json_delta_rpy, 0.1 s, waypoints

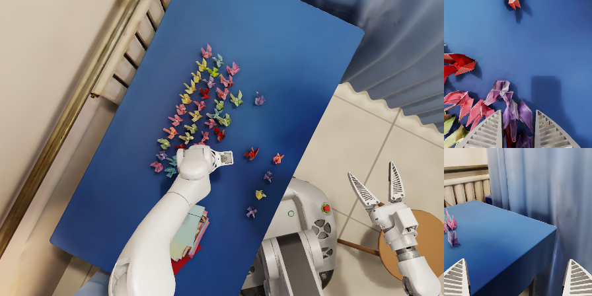R 336 -249 210, 93 2 -38, 3 -100 0, 119. L 471 249 78, 0 0 -100, -100 9 0, 38. Camera 444 184 1269, 5 0 -100, -21 -98 -1

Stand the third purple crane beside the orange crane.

{"left": {"position": {"x": -0.2, "y": 0.4, "z": 65.8}, "rotation": {"roll": -0.2, "pitch": -0.2, "yaw": 0.3}, "grip": 0.31}}
